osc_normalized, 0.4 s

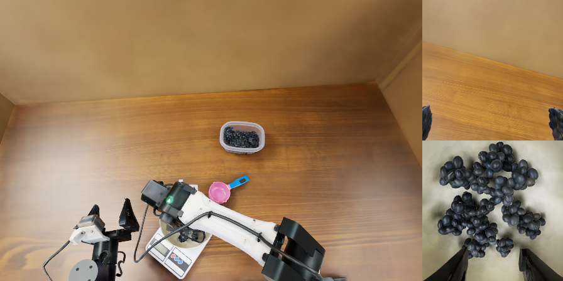R 201 59 107, -1 -1 -100, -5 -100 1, 36. L 246 259 195, 100 3 -8, 5 -97 25, 88. Camera 71 -4 865, 47 -2 -88, -7 -100 -1

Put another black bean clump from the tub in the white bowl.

[0.048, -0.061, 0.246, -0.015, 0.003, 0.040, 0.17, 0.000, 0.000, 0.000, 0.000, 0.000, 0.000, -1.00]
